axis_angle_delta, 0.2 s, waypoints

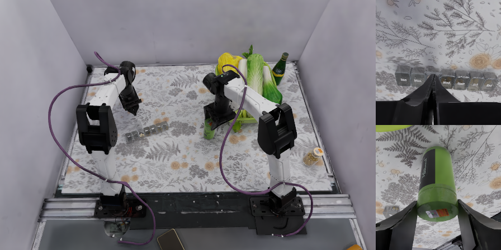R 324 -64 101, -1 0 -100, -91 -42 1, 48. L 397 276 87, 16 10 -98, 43 -90 -2, 0. Camera -188 20 950, 51 2 -86, -1 -100 -2

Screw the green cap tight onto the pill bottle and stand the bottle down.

right position: -0.1 -0.2 -0.4; rotation: -0.71 0.54 -0.44 0.9; gripper: 7.6
